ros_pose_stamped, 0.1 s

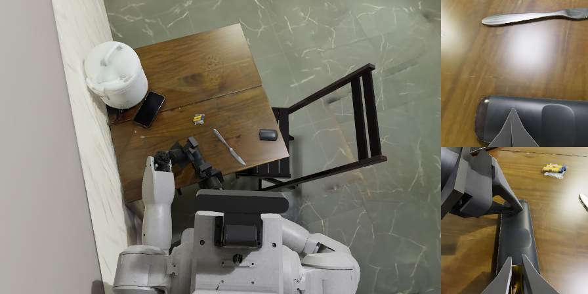R 391 116 56, 76 43 -49, 49 -87 -2, 9. L 466 163 33, 43 -54 -73, -80 -59 -3, 0. Camera 52 37 1393, 31 1 -95, 3 -100 0
right_pose: {position: {x: 0.3909, y: 0.1158, z: 0.0564}, orientation: {x: -0.836, y: -0.213, z: -0.487, w: 0.134}}
right_gripper: {position: 0.0092}
left_pose: {position: {x: 0.4663, y: 0.1626, z: 0.0332}, orientation: {x: 0.826, y: -0.425, z: 0.338, w: 0.153}}
left_gripper: {position: 0.0000}

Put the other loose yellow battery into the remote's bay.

right_pose: {position: {x: 0.3971, y: 0.1105, z: 0.0585}, orientation: {x: -0.835, y: -0.209, z: -0.492, w: 0.129}}
right_gripper: {position: 0.0000}
left_pose: {position: {x: 0.4536, y: 0.1705, z: 0.0074}, orientation: {x: 0.840, y: -0.421, z: 0.308, w: 0.150}}
